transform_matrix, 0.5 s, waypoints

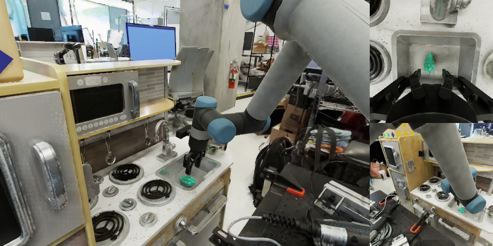R 665 -187 84, 14 1 -99, 10 -99 0, 60. Camera 223 390 562, 61 -71 -36, -75 -66 3
matrix: 0.986 0.101 0.136 0.665 0.100 -0.995 0.013 -0.187 0.136 0.000 -0.991 0.084; gripper: 0.060

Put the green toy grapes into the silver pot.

matrix: 0.990 0.034 0.140 0.678 0.034 -0.999 0.003 -0.177 0.140 0.002 -0.990 0.028; gripper: 0.061
